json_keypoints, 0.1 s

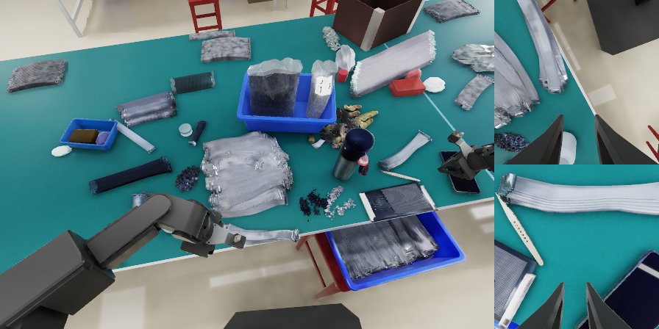R 646 -512 63, 34 25 -90, 56 -83 -2, 23. L 445 241 149, 2 -11 -99, -93 36 -6, 32. Base. Camera 261 134 795, 53 0 -85, -7 -100 -4
{"right": {"points": [604.4, -542.0, 171.2, 633.8, -494.1, 63.0, 657.6, -529.3, 62.3]}, "left": {"points": [442.8, 254.2, 268.7, 420.7, 250.0, 148.0, 469.1, 231.4, 151.0]}, "base": [0.0, 0.0, 0.000]}

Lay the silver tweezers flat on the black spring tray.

{"right": {"points": [609.8, -522.6, 167.0, 629.1, -467.5, 59.9, 660.8, -497.9, 59.0]}, "left": {"points": [442.7, 254.1, 268.5, 420.5, 250.0, 147.8, 469.0, 231.3, 150.8]}, "base": [0.0, 0.0, -0.001]}
